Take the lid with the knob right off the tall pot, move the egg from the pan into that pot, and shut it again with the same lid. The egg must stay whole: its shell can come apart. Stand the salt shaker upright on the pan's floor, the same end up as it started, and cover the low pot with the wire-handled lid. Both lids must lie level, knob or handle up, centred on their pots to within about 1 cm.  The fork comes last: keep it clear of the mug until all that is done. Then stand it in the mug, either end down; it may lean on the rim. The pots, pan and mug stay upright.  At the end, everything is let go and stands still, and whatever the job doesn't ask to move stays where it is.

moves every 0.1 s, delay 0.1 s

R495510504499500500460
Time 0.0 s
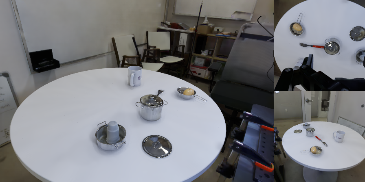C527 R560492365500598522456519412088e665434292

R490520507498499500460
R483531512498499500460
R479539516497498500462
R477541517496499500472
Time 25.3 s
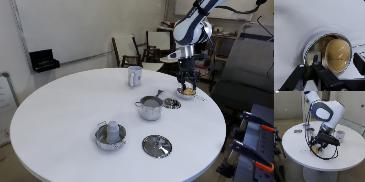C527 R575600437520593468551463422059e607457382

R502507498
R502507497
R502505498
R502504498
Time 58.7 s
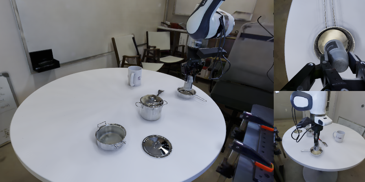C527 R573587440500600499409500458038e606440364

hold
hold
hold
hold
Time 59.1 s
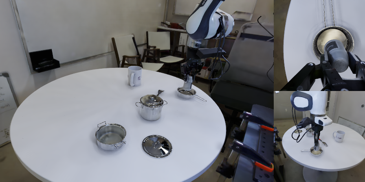C527 R573587440500600499409500458038e605440365

hold
R498507505
R496514510
R496519509
R497523507
R498521504
R499517503
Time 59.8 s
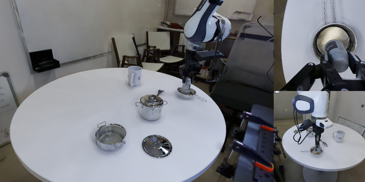C527 R572592441500600499409500458038e604443368

R500512502
R500508501
R500504501
R500503500
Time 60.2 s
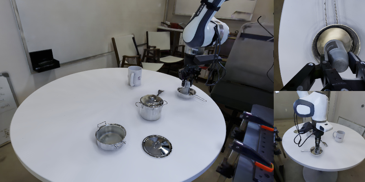C527 R572595441500600499409500458038e603445370

R500501500500500500525
R500501500500500500525
R500491499500500500525
R501483497500500500517
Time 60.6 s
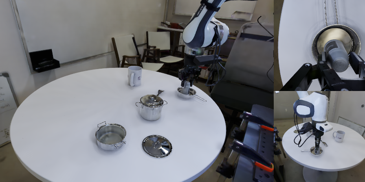C527 R572595441500600499409500458055e603445369

R501466489500503500485
R501450480500505500478
R496451465499509499479
R492457452499511499490
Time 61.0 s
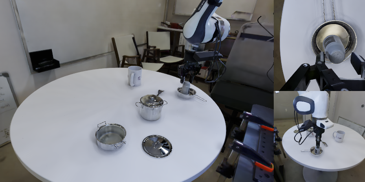C527 R570587441499600500408499461041e604441365

R489467443499512498500
R488480440499512498500
R488487441499513497500
R489492444500513497500
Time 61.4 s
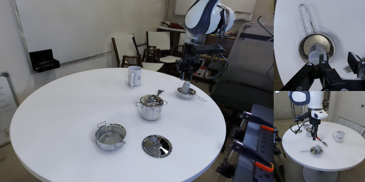C527 R563581427498600499404498471041e606435356

R488495447501513498500
R488497449501513498500
R488498450501512498500
R495497463502509498500
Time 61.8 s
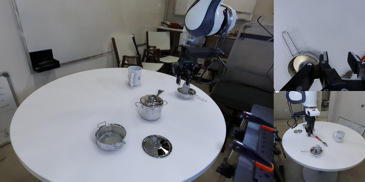C527 R557581413499600498401498484041e605432350

R493497464502509498500
R492497462502510498500
R488498456502511498500
R493497465502508499500
